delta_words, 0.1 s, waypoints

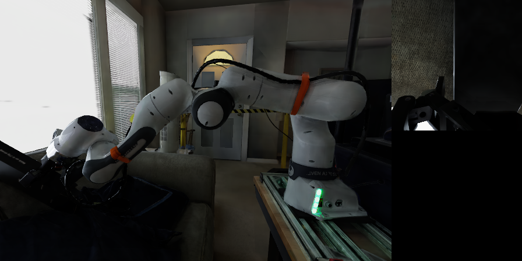R -575 277 614, -75 62 22, -14 16 -98, 88. Camera 526, 0 16 99, 100 0 0

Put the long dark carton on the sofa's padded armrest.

R near 1 tipaway 0 close 40
